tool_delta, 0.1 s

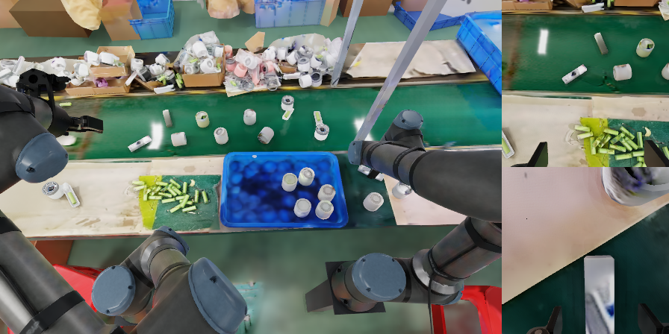R 479 947 545, 0 100 0, -52 0 -85, 71. L -456 549 447, -3 88 48, 100 0 6, 88. Camera 975, -2 86 51, 100 2 0

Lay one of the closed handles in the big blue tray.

R500501506500500500499 L500500500500500500501
